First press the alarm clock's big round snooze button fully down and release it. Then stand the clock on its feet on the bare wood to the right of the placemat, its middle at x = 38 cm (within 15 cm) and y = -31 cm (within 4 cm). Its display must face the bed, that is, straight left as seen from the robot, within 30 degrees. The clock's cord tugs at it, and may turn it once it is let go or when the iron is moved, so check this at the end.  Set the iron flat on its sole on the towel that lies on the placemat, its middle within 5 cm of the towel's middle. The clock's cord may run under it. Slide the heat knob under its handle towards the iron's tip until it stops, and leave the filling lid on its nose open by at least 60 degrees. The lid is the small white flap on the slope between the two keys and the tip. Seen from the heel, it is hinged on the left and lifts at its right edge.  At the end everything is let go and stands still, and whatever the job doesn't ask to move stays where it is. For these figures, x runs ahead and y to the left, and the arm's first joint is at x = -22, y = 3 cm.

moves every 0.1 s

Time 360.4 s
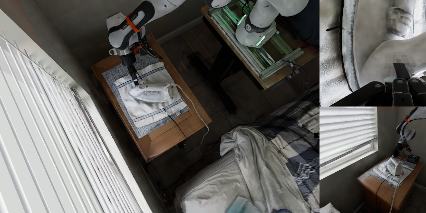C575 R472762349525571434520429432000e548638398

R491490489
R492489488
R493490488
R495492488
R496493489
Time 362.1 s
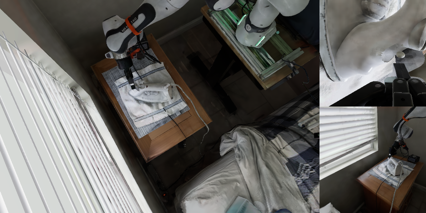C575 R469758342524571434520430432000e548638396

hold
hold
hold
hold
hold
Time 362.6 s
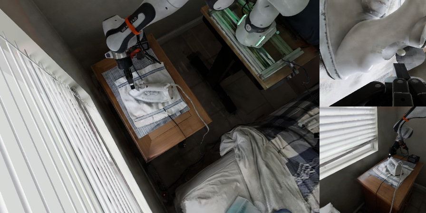C575 R468758342523571434520430432000e548638396

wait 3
R501491509
R501482518
R505470524506501502514
R511459526512502505514
R521453516524503508538
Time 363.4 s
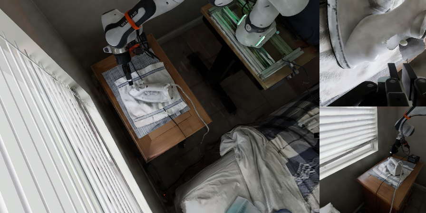C575 R466753348519575437520434427013e551633396

R530451504533504511528
R536456488539505512540
R538461479541505512536
R535470477542505511539
R529478479542506511530
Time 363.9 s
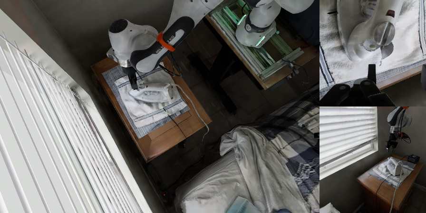C575 R472741341507597476523475406051e567616381

R520484483540506510531
R513487485538506510521
R506490491531505507516
R499492496525504505506
R493495503517503503500
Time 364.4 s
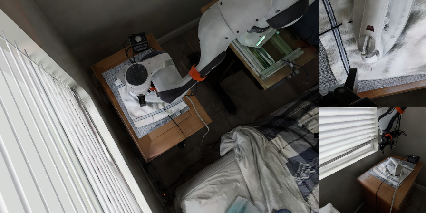C575 R480736331496598520517520404087e580618364

R491497508511502501500
R492496510507501500500
R494495509505501500500
R497494507504501499500
R499494506503500499500
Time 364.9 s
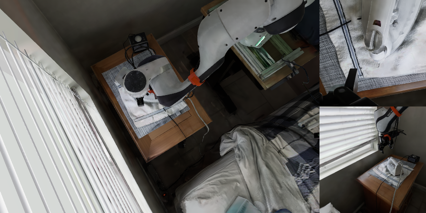C575 R478736332495597525516526405087e580621361

R500495504
R501498502
hold
hold
hold
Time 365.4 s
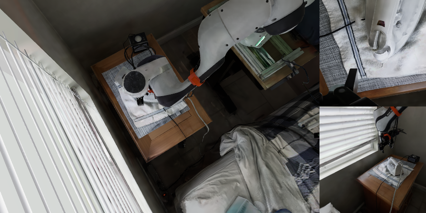C575 R478735333495596527516527405087e580622361

hold
hold
hold
hold
hold
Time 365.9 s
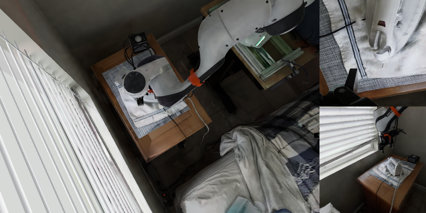C575 R478735333495596527516528405087e580622361

hold
hold
hold
hold
hold
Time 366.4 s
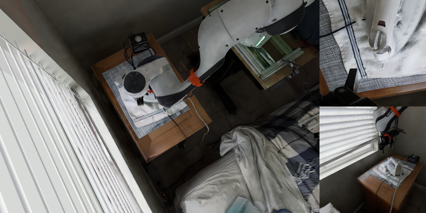C575 R478735333495596527516528405087e580622361

hold
hold
hold
hold
hold
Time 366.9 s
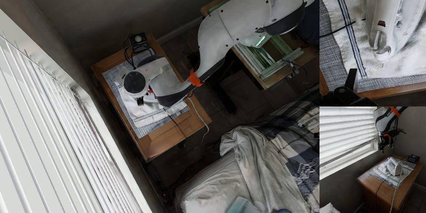C575 R478735333495596527516528405087e580622361

done
